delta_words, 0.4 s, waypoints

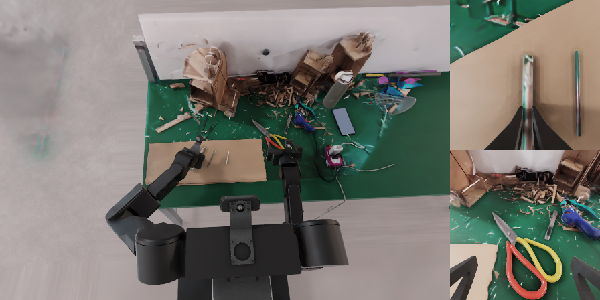R 249 1013 489, -4 38 92, 100 -2 6, 100. L -122 1106 471, 21 88 43, 90 0 -43, 10. Camera 1130, 0 91 42, 100 0 0

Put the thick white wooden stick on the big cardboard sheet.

R close 1 L up 2 away 1 tipaway 0 open 14
